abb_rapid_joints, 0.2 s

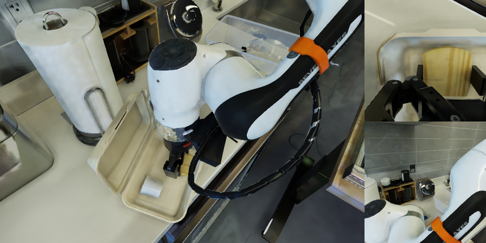R joints 29 48 24 -89 -23 130 42, 452 527 21, -2 -1 -100, -34 94 0, 64. Camera 284 728 555, 38 -46 -80, -78 -63 0
MoveAbsJ [29.4,48.0,24.1,-88.6,-23.3,129.9,41.6], vmax, fine, tool0;
g_MoveTo 63.7;

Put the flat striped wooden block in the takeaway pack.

MoveAbsJ [30.5,50.3,23.0,-86.1,-24.6,130.9,41.8], vmax, fine, tool0;
g_MoveTo 28.4;
